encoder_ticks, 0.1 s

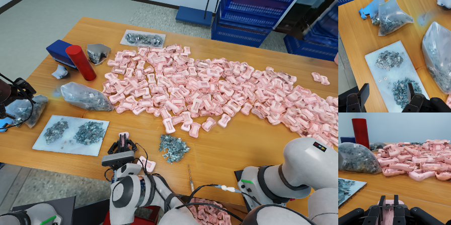R joints 117 63 -40 -99 -59 133 142, 304 144 32, 97 4 -25, 5 -100 0, 18. L joints -79 -62 48 -151 55 92 -109, 358 419 279, 17 20 -97, 77 -64 0, 67. Camera 64 4 710, 46 -15 -88, -16 -98 9
3383,2768,1588,921,1376,3559,3663,18,1150,1338,2594,333,2674,3094,812,67

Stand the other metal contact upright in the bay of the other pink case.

3383,2768,1588,922,1376,3559,3663,32,1150,1338,2594,333,2674,3094,812,66
